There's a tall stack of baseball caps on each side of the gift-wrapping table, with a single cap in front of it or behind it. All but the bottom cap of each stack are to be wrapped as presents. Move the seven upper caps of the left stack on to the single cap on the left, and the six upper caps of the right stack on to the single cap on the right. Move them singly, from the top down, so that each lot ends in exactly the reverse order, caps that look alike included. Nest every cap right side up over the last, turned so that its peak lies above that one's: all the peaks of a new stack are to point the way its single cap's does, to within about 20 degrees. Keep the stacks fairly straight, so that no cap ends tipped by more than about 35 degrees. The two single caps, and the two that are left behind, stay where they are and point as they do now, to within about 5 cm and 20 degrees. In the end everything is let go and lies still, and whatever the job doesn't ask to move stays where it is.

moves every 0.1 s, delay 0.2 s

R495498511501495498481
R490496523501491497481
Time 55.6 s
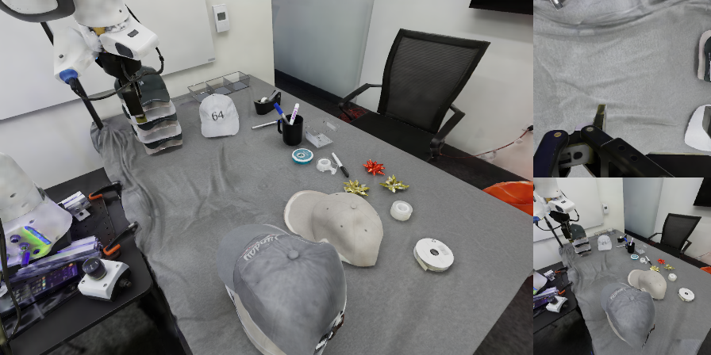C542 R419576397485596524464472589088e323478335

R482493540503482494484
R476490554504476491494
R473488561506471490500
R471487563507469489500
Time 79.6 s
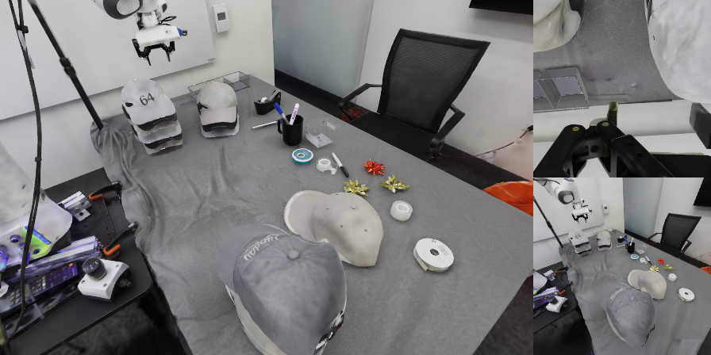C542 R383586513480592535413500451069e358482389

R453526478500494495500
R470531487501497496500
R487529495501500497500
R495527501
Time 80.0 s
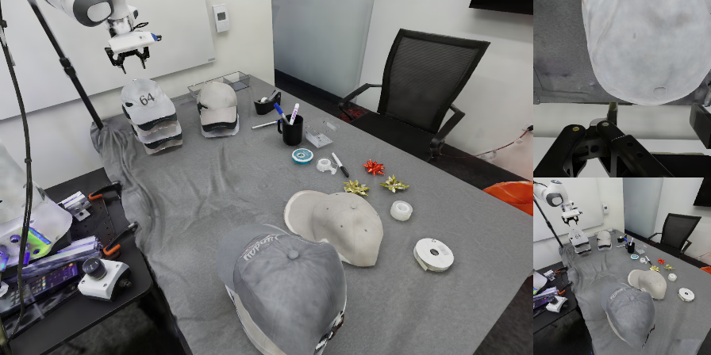C542 R364592506480593532418502443069e352479384

R499518504
R499511504
R499505504
R499502504
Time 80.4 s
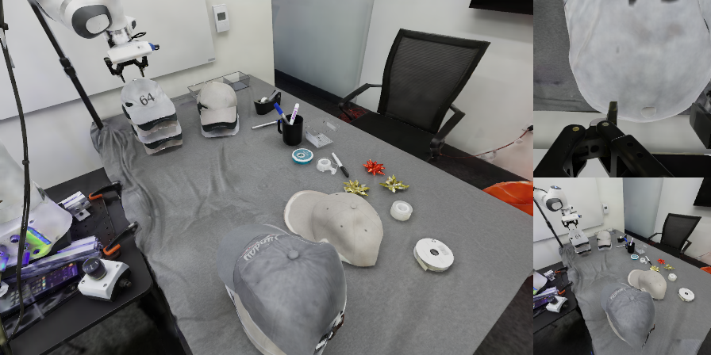C542 R363598506481593531418502443069e353479386

R499501504
R499501504
R498501502
R499502500
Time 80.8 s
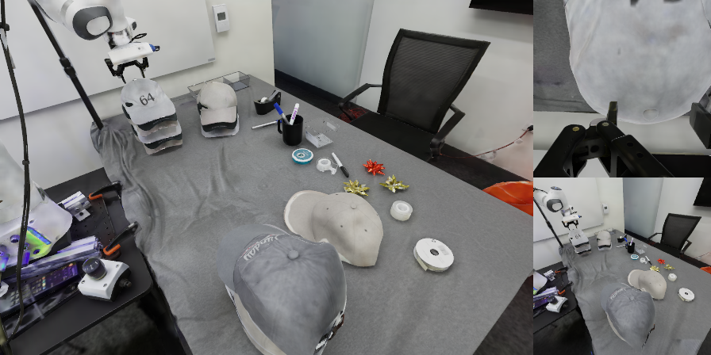C542 R363598506481593532418503444069e353480387

R500502499
R502501499
R502500499
hold
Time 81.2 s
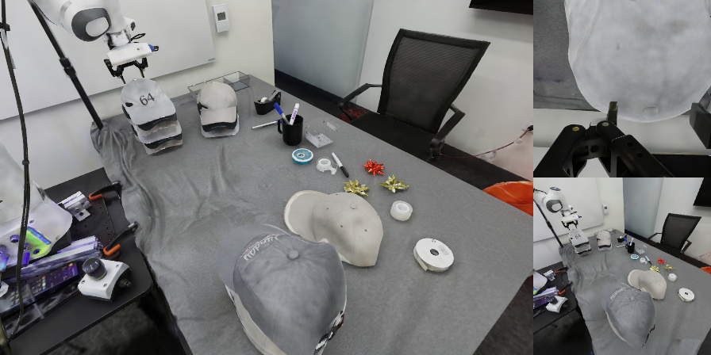C542 R362598507482593533418504443069e353480387

hold
hold
hold
hold
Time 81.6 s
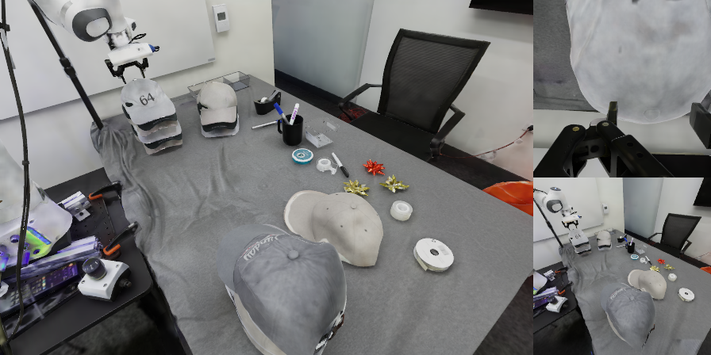C542 R363598507482593533417504444069e353480387

R500500500500500500460
R500500500500500500460
R500500500500500500460
R500500500500500500460
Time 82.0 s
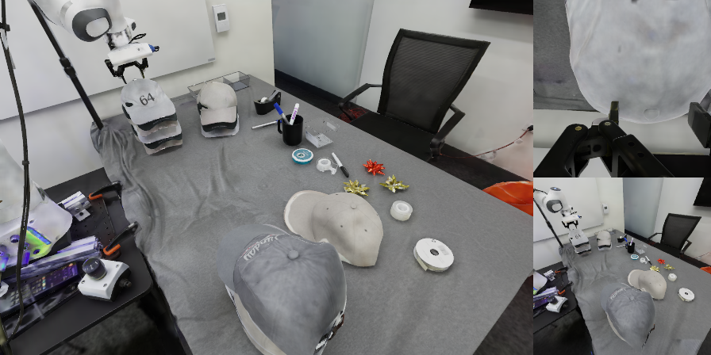C542 R363598507482593533417504444057e353480387

R500500500500500500460
R500500500500500500463
R500500500500500500473
R500500500500500500482
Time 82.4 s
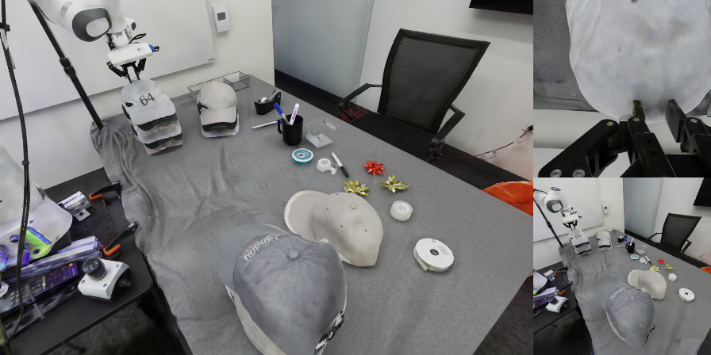C542 R363598507482593533417504444018e353480387

R500500500500500500484
R500500500500500500484
R500500500500500500484
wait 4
R500487500
R500474500
R501451500
R502431500
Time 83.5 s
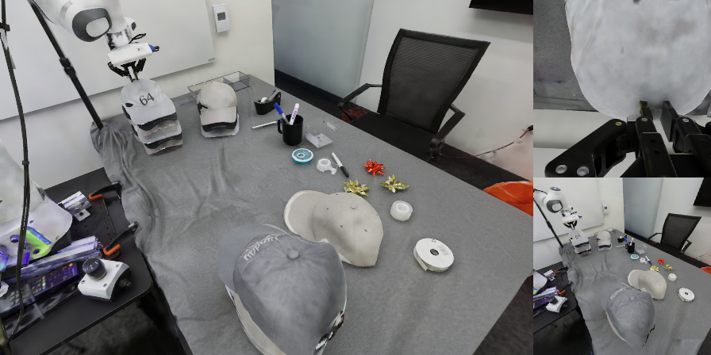C542 R363598507482592534417504444016e352479385

R519423505500503501490
R538424509500506501490
R560444516499510502490
R575464523499512502490
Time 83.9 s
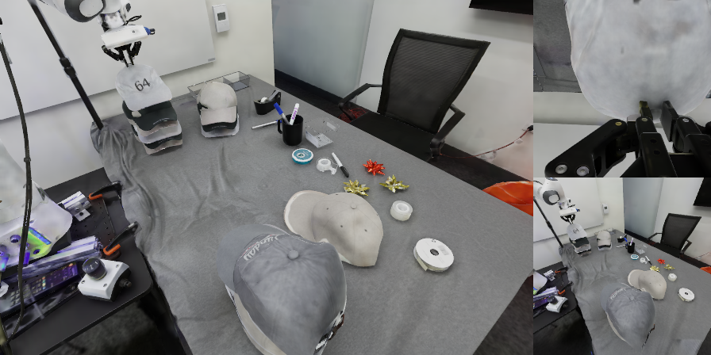C542 R365578510482591537416505446016e351477381

R582483529499513503490
R584496535499513503490
R584503539499513504490
R584505541499513504490
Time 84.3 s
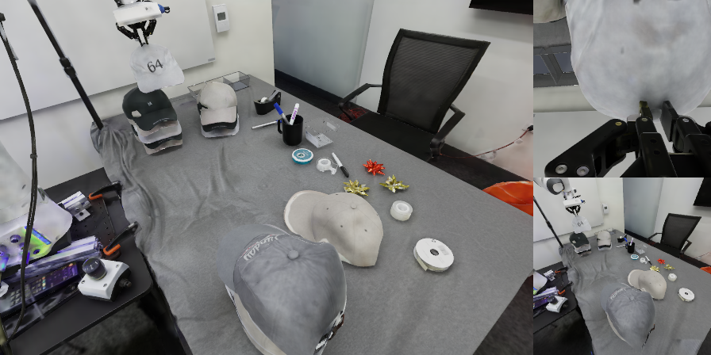C542 R388568516485589542409504458016e356479382

R584508542499513504490
R584510542499513504490
R578522539499511504490
R572533536499509503490
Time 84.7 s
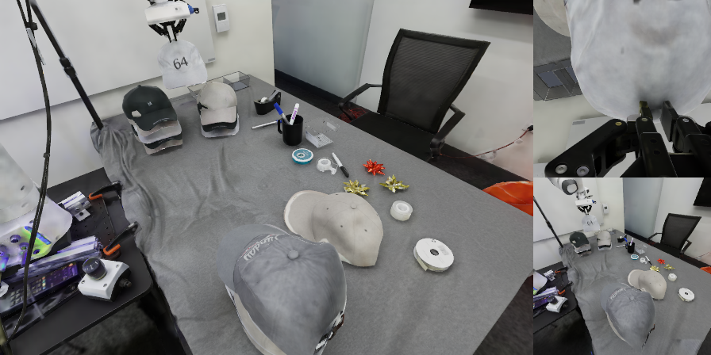C542 R412569526488588546404502472016e366486393

R554546529498506502490
R539553523498503501490
R522553516
R513548512
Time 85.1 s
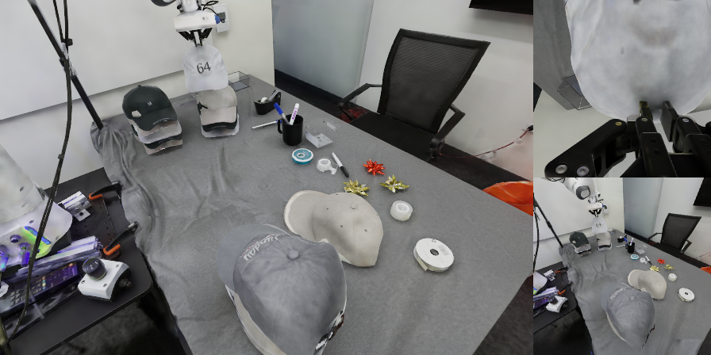C542 R430581533489588547402498480016e375496403

R507541508
R504535506
R503529503
R503526500
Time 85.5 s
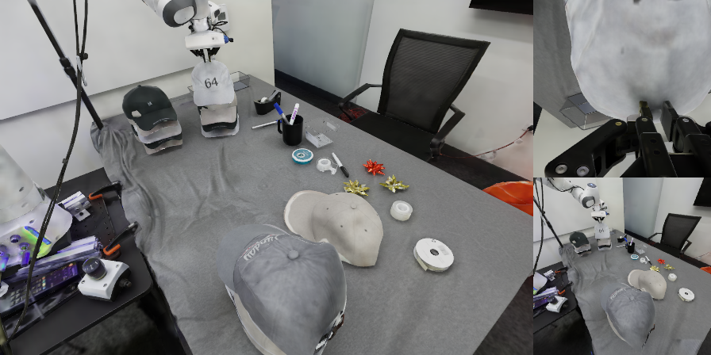C542 R433595534489588546402498482016e379503408

R503523497
R502521495
R501518494
R500516495
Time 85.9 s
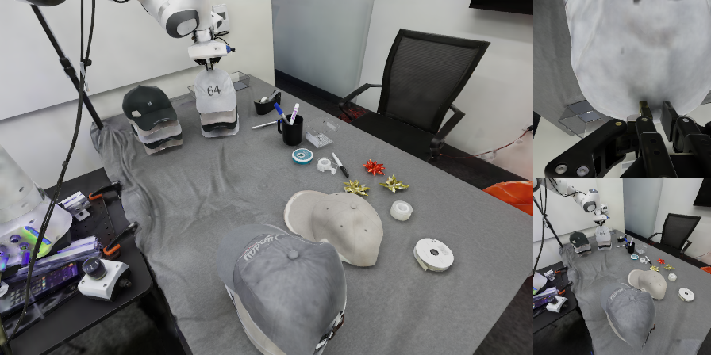C542 R434602534490588546402498482016e381506409

R500511497
R499507498
R499504499
R499502500
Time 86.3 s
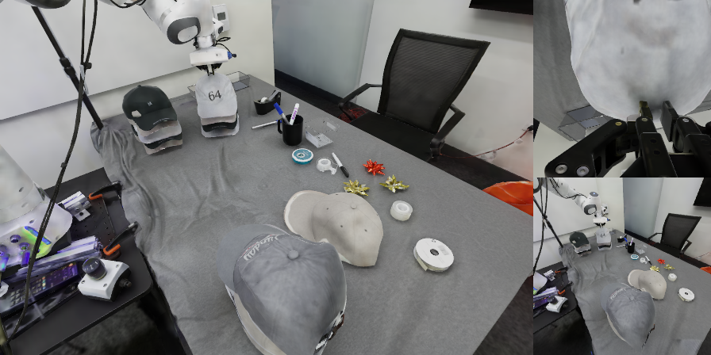C542 R434606532490588546402498482016e382506409

hold
hold
hold
hold
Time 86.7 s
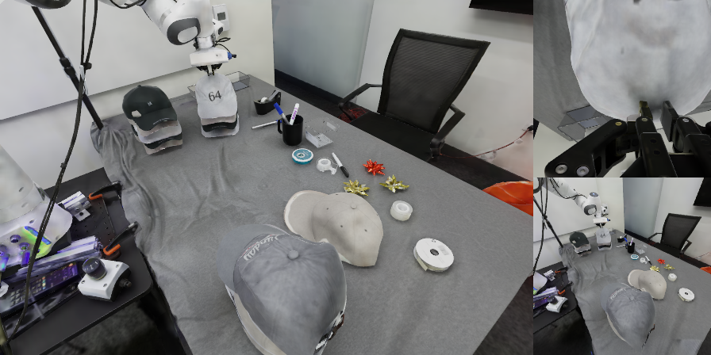C542 R434606532490588546402498481016e382506409

hold
hold
hold
hold
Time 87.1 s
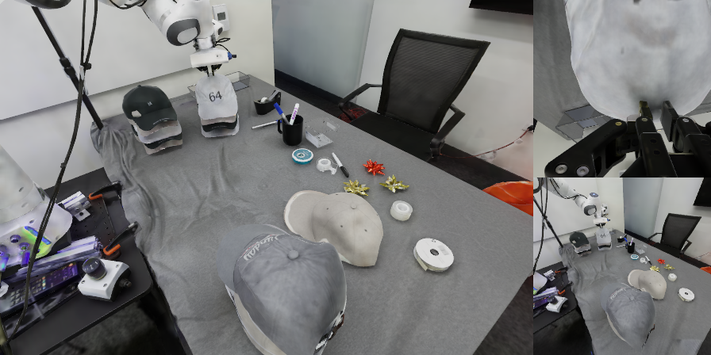C542 R434606532490588546402499480016e382506409

R500500500500500500540
R500500500500500500540
R500499500500500500540
R500498500500500500540
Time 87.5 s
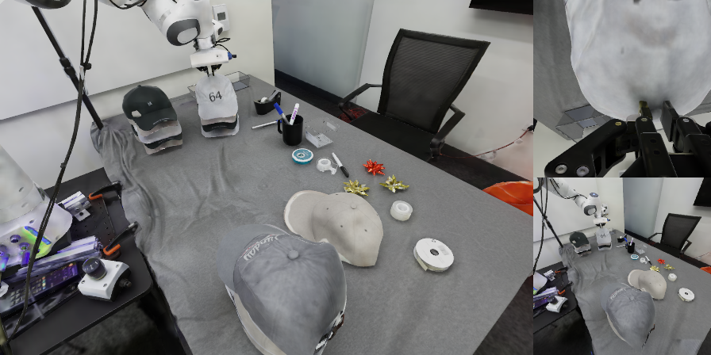C542 R434606532490588546402499480026e382506409

R500484494500500500534
R500471488500500500525
R481459477499495500516
R460453465498490500507
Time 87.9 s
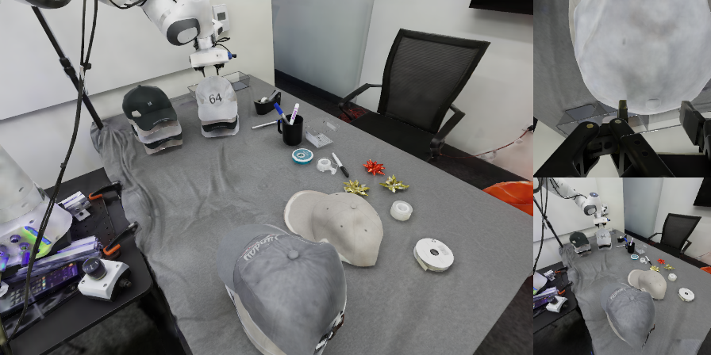C542 R434604532490588547402500480062e381504408

R435461456496485500500
R420469451495483500500
R412481449494481499500
R410489448494481499500
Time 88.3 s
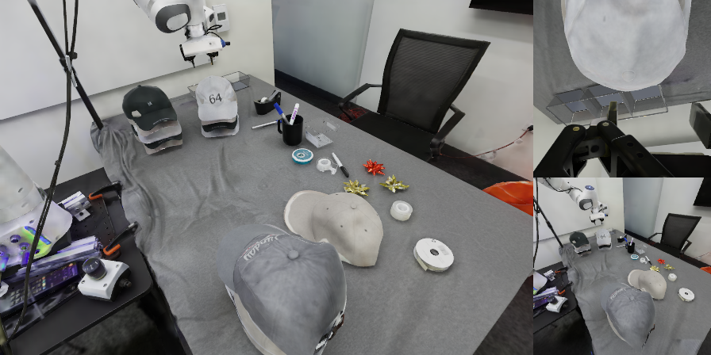C542 R422593527487588546405502469069e376495401

R412495449494481499500
R414498451494481498500
R415503454495481498500
R416506457495482498500
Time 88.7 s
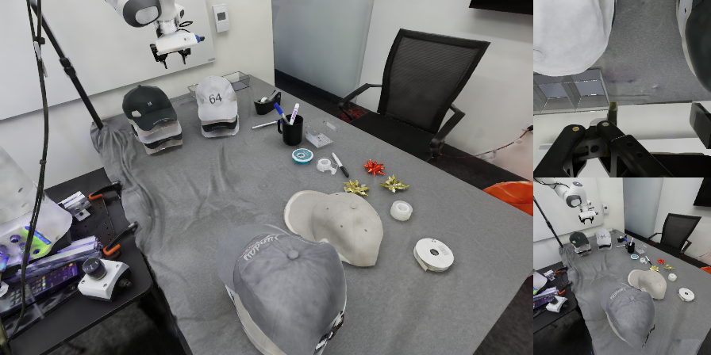C542 R396591516479589540413502451069e366485392

R426514465496485498500
R438520473497489498500
R458525484499494498500
R474527492500497498500
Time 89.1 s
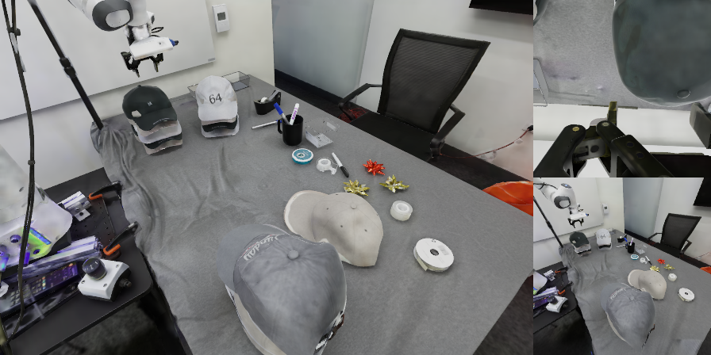C542 R372595507474591532423500436069e359481388

R488525498
R495522503
R499514505
R499507505
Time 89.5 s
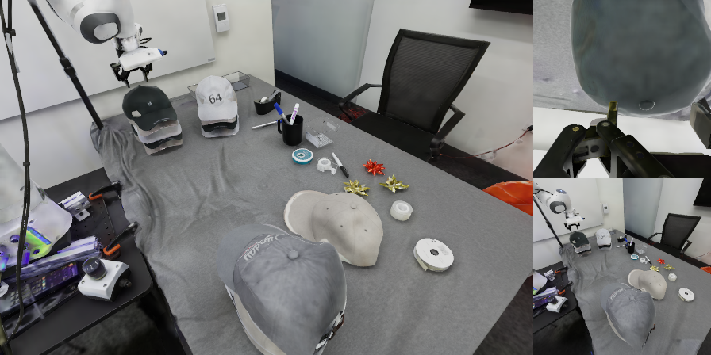C542 R365603504475592531425501434069e357481388

R499502505
R499498505
R499498505
R499498505
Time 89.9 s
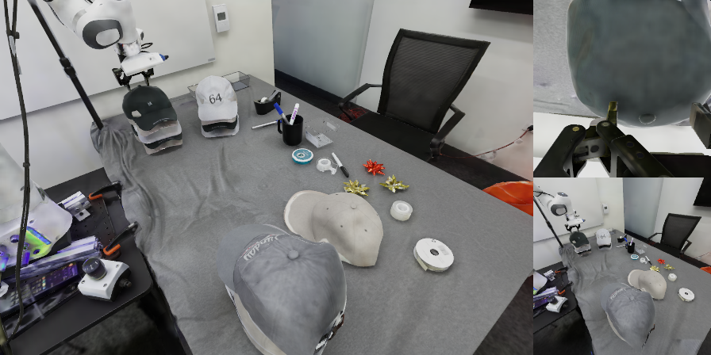C542 R365605504475592531425501434069e358482390

R499498505
R500498504
R501499503
R502500502
R502501501
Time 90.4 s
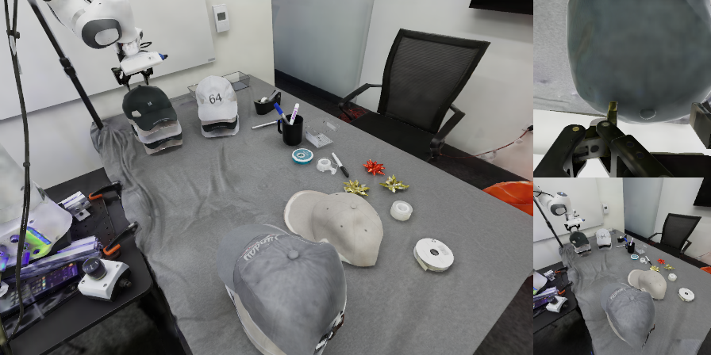C542 R365605505475592531425502434069e358482390

hold
hold
hold
hold
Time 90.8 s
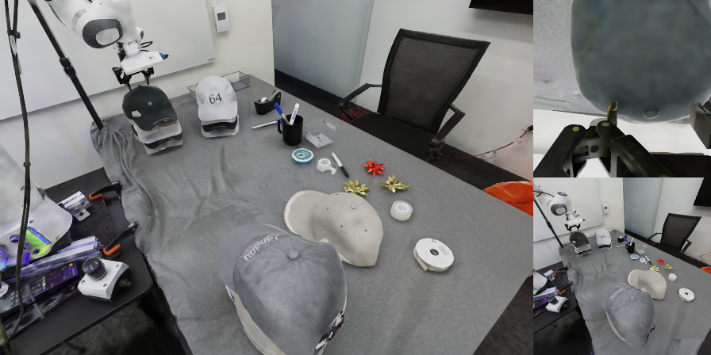C542 R365605506475592531424502434069e358482390

hold
hold
R500499499499501501460
R500499499499501501460
R499499499499501501460
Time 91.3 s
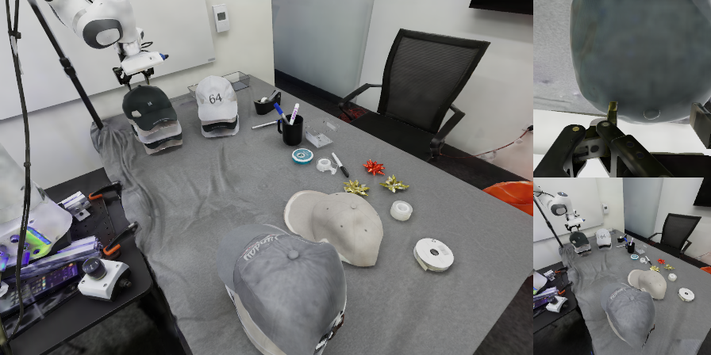C542 R365605506475592531425502434067e358482390

R499500499499500501460
R498500499499500501460
R499500499499500500463
R499499499499500500472
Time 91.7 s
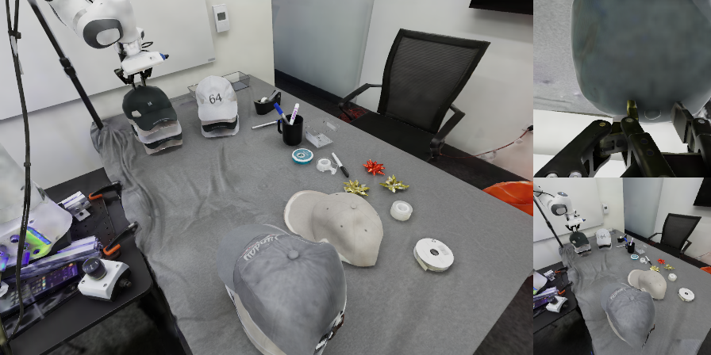C542 R365605506475592531424502435028e358482390

R499500499500500500482
R500500499500500500484
R500500499500500500484
R500500499500500500484
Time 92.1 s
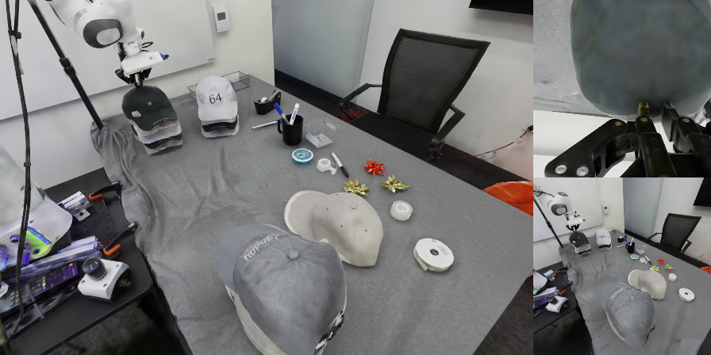C542 R365605506474592531424501435017e358482390

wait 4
R500486499
R500473499
R501449500
R504428500
R522418505501504498490
R539418510501508498490
R561438519501513499490
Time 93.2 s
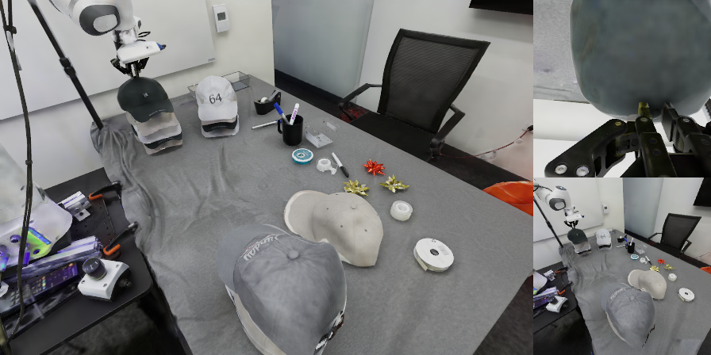C542 R365590508473591531424500435017e356480386

R576459526500516500490
R585481533500517501490
R588496540500518501490
R589504545500518502490
